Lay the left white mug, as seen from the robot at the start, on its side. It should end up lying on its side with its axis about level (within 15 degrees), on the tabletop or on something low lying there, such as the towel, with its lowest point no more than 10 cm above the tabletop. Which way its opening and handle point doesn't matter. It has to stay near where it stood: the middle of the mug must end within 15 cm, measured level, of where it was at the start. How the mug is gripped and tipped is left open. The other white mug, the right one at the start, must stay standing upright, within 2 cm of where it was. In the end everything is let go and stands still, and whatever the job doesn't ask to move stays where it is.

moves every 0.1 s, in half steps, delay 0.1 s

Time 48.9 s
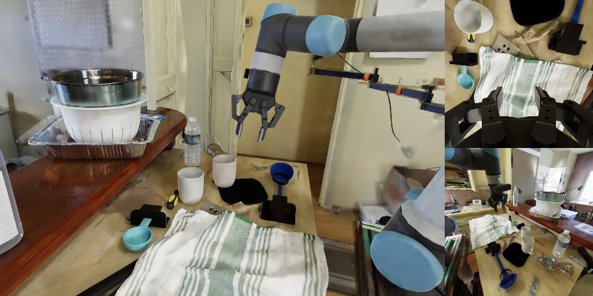C522 R519567427478596485597519484044

R441570552476572511500
R445566548476572511500
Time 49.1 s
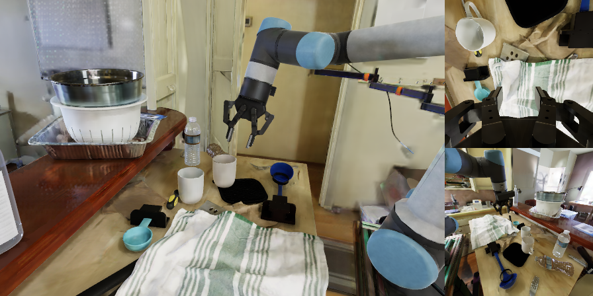C522 R514572433471595484590521461044

R448564545476570511500
R452560540476570511500
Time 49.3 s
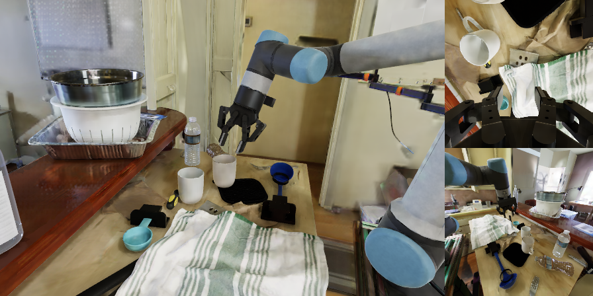C522 R509577437464592485578521441044

R456560536476570511500
R459556530476572511500
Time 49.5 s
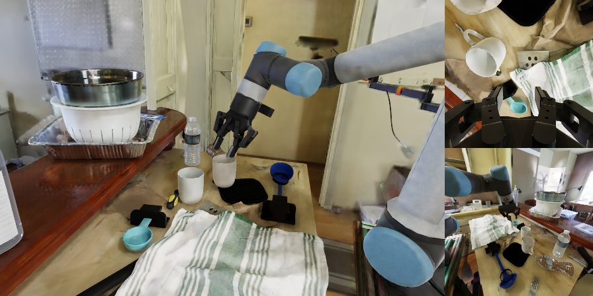C522 R504582441457590487562519424044

R461554527476570511500
R465550520476570511500
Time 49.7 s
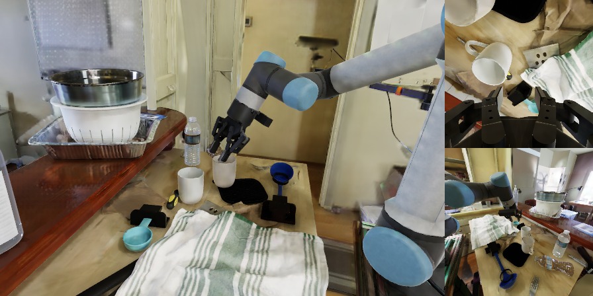C522 R500587444452587492543515411044

R468548514476570511500
R475542507478564509500
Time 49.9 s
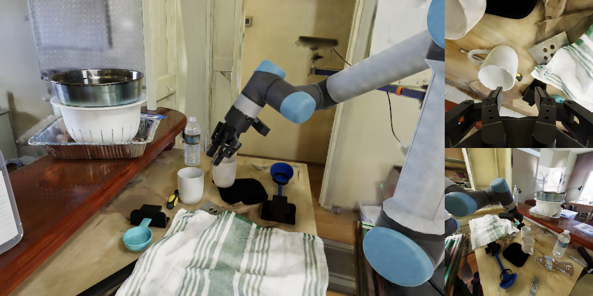C522 R497590446447585497522510403044

R479536505481556509500
R489528500486538506500
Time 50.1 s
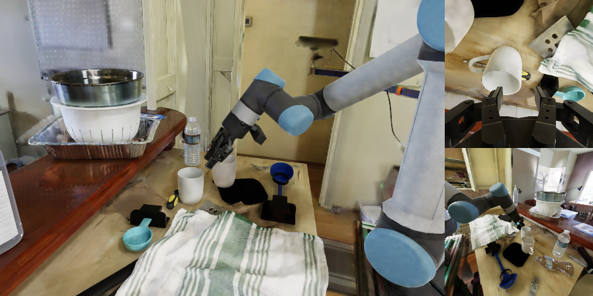C522 R495593447444583502503504400044

R491522498490528505500
R498514496494514500500
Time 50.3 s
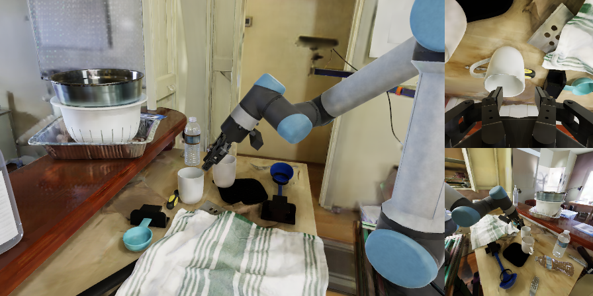C522 R494594447443582505493501400044

R500510497496506499500
R503508497
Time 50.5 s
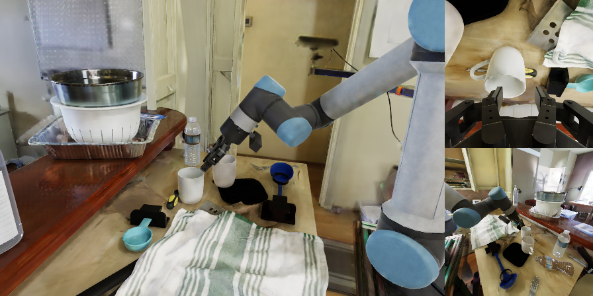C522 R494595447443582506490500400044

R501506496
R501506496
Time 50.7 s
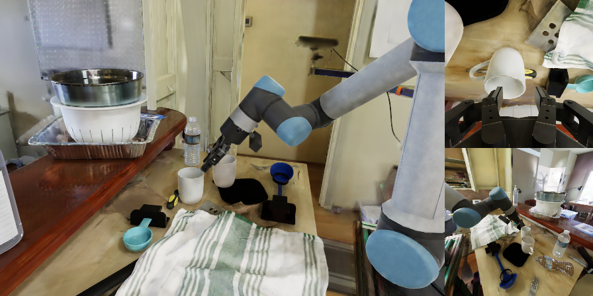C522 R494595447443582505491500400044

R501506496
R501504499
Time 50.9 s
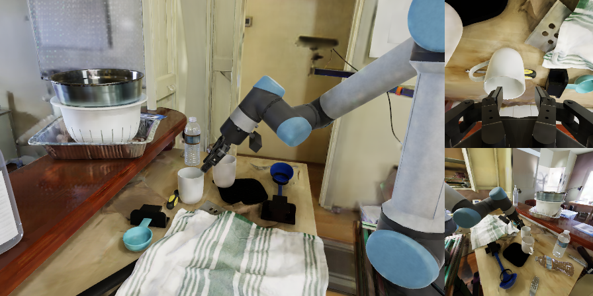C522 R494595447443582505491500400044

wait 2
R491506498
R484510496
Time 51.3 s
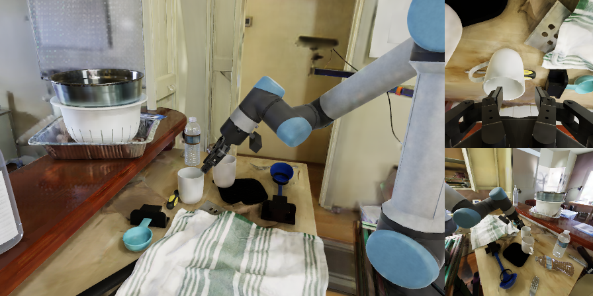C522 R494596446443582505491500400044

R469522496
R460530496501498501500
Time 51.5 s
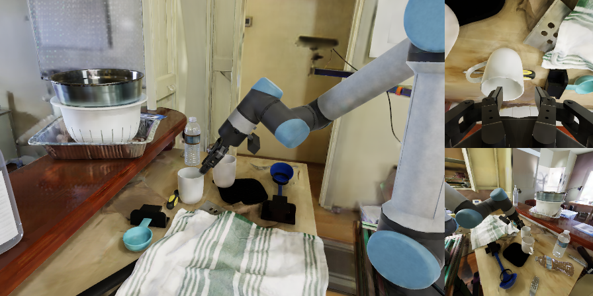C522 R492597446443582505491499400044

R453538498
R456540500
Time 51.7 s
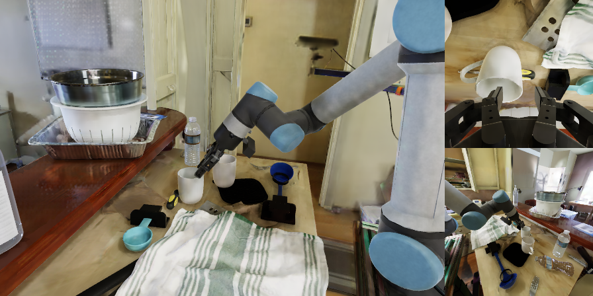C522 R487601445443582505492500400044

R465538503
R472534504
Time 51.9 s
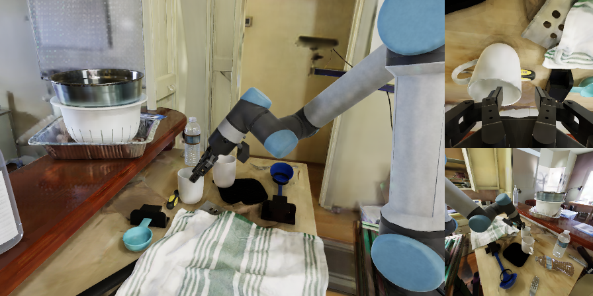C522 R484605445443582505492500400044

R479524502
R482518502
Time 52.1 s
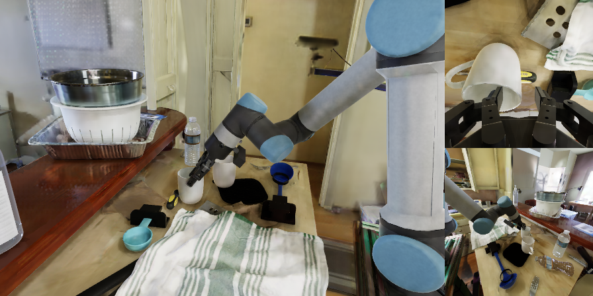C522 R482608446443582505492500400044

R489508503500498500460
R492504503500498500460
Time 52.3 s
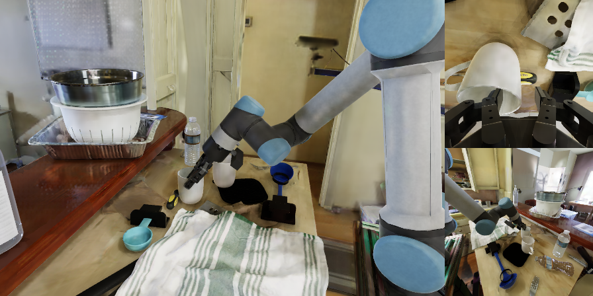C522 R481609446443582504492500400044

R496500502500498500460
R496500502500500500471
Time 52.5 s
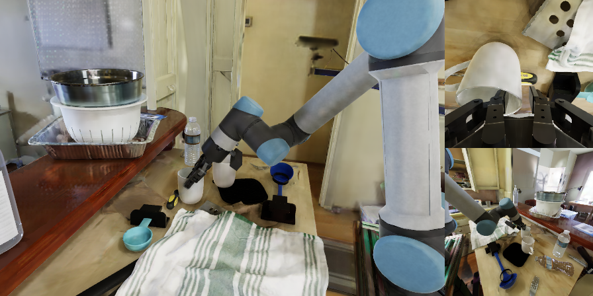C522 R481610446443582504493500400015

R497498503500500500485
R499496501500500500491
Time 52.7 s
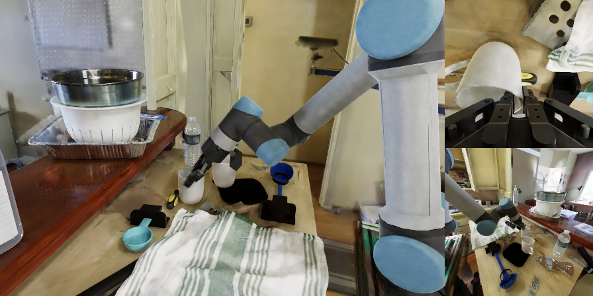C522 R481610445443582504493500400010

R497492503501500501491
R500488500500500500491
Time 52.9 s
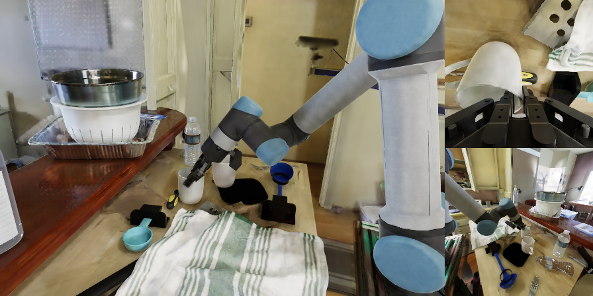C522 R481609446443582504493500400010

R499476501
R499466501
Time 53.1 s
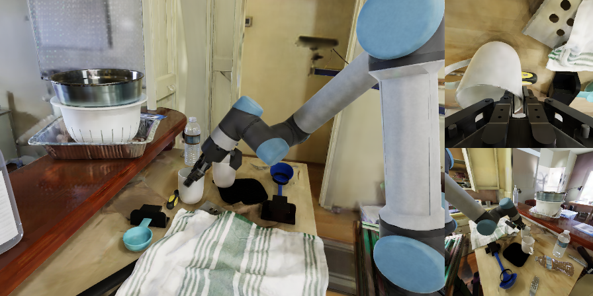C522 R481609446444583503493499400010

R497462503
R497466503
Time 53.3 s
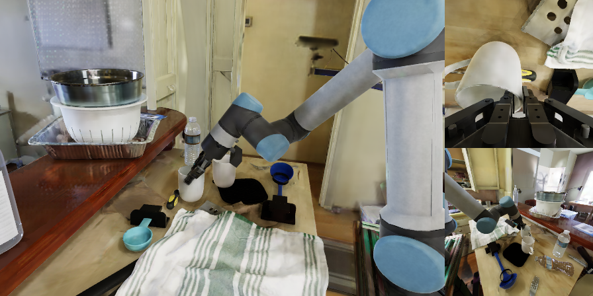C522 R481606446444583503493499400009

R497476503
R497484503
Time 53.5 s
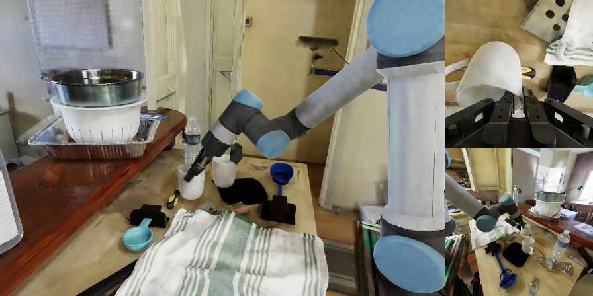C522 R481604446444583503493499400009

R497490503
R497490503
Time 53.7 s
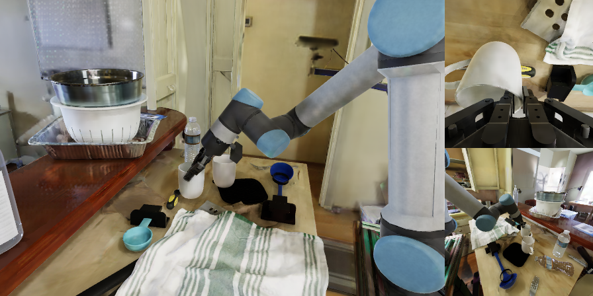C522 R481604446444583503493499400009

R499492501
R499494501
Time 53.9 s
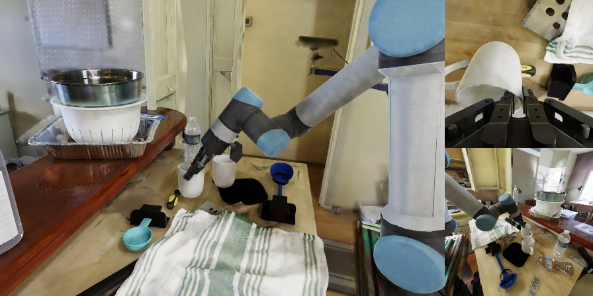C522 R481603446443582504493499400009

hold
hold
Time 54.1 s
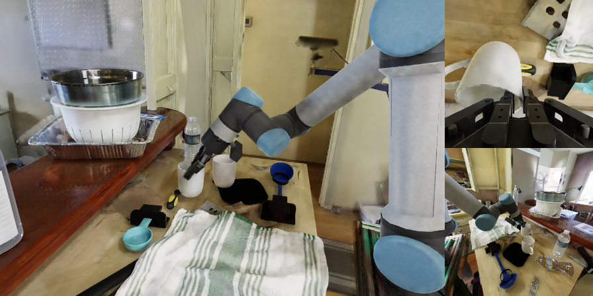C522 R481603446443582504493500400009

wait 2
R501500499503496497491
R503500497507490493491
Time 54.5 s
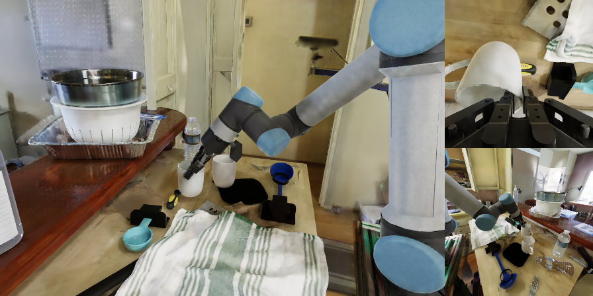C522 R481603446443582504493500400009

R506498497512480484491
R507498495515474478491
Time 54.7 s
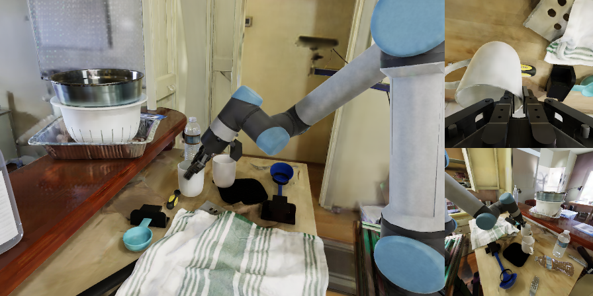C522 R481603446446584504498503400009

R513498495521464471491
R514500494526460466491
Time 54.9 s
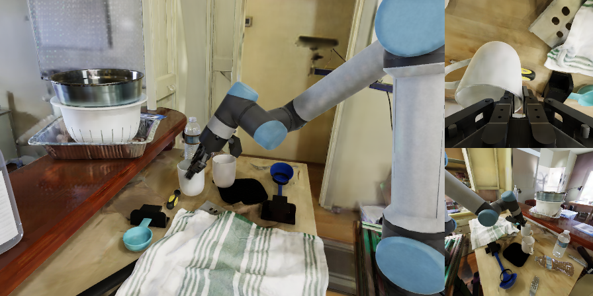C522 R482603445453588504509508401009

R515502495527456462491
R515504495525456464491
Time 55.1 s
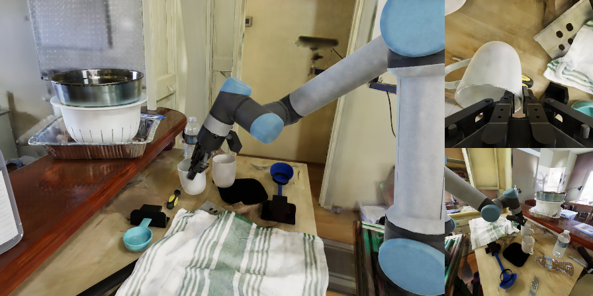C522 R483603445463593506523515404009

R520508496525454464491
R521512498525454464491
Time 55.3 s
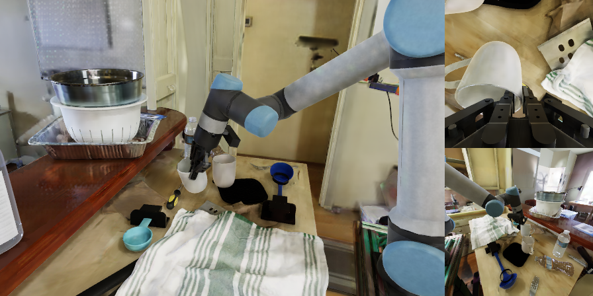C522 R485603444473596509539519410009

R520514499527456462491
R521514501525456461491
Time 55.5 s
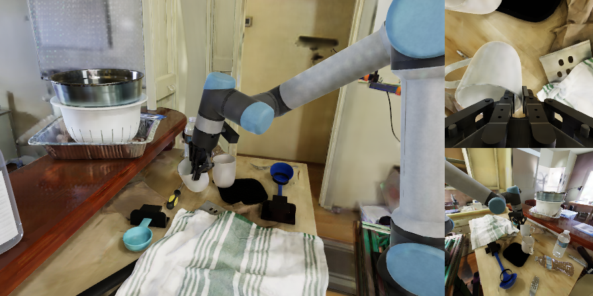C522 R487604444482597514553521418009

R521514501525456461491
R523516502524456462491
